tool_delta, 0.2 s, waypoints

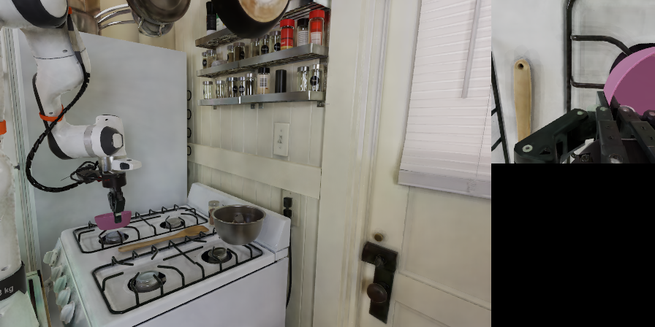R -429 352 889, 6 100 -4, -63 7 77, 4. Camera 451, 0 17 99, 100 -2 0

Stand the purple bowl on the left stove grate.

R499498498500499500496
